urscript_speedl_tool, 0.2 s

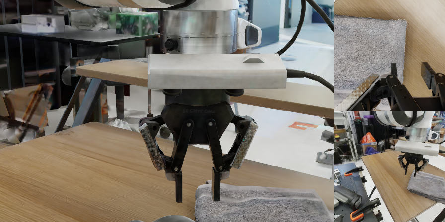R 37 251 567, 0 100 -1, -100 0 -4, 40. Camera 312, 0 26 97, 100 0 0

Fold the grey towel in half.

speedl(in_tool([-0.001, -0.002, -0.003, 0.00, 0.00, 0.00]), a=5)
rq_move(142)
